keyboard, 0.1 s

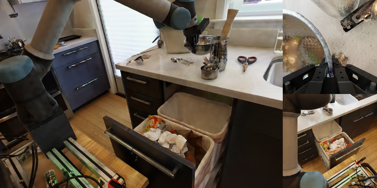R 254 290 901, 25 93 27, -64 37 -68, 6. Camera 382, -7 51 86, 99 13 0

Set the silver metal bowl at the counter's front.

> r2 w1 x6
